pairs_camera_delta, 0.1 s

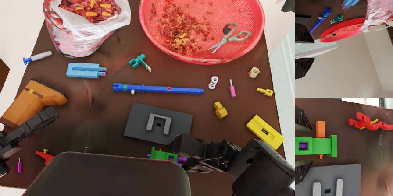R 68 198 789, -55 28 79, 21 -87 45, 64. L -264 43 684, 78 -56 28, 20 -20 -96, 32. Camera 819, 0 -45 -89

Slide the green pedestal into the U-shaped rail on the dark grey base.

R: position x=+0 y=+0 z=+0 rotation rx=+0.0 ry=-0.1 rz=+0.0 grip=-3 | L: position x=+0 y=+0 z=+0 rotation rx=+0.0 ry=-0.1 rz=+0.1 grip=-1
